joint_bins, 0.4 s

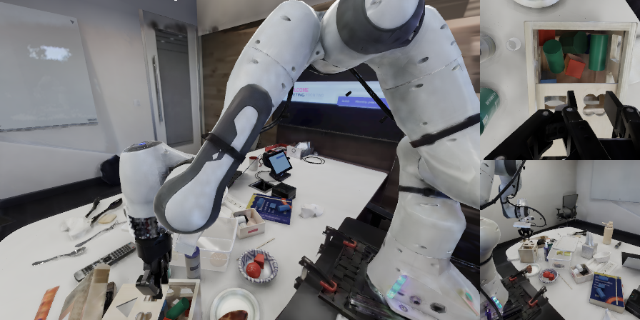R joints 28 34 16 -115 -11 146 8, 427 424 208, -4 2 -100, -66 75 4, 35. Camera 78 553 654, 62 -71 -34, -75 -67 3

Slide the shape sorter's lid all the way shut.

131 128 126 129 126 129 131 100
